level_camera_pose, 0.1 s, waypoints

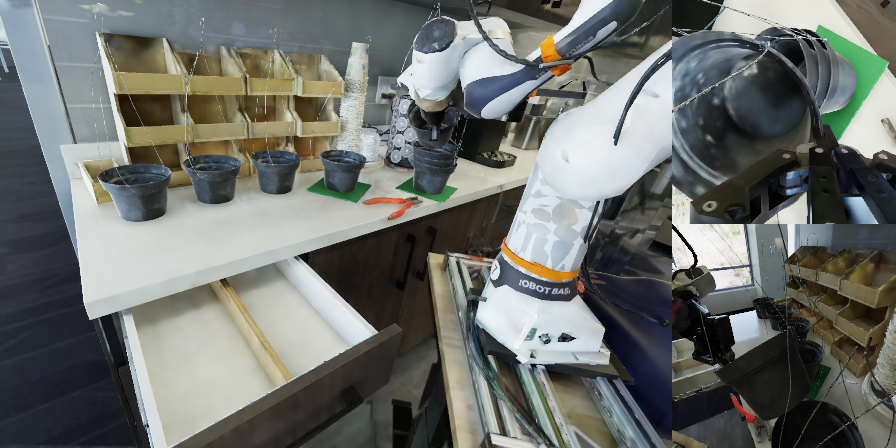R 283 167 896, 33 61 72, 1 76 -65, 2. Camera 396, 4 47 88, 100 -9 0
R571542474533561572501576435002

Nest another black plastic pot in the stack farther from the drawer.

R580553486533563571514571431000
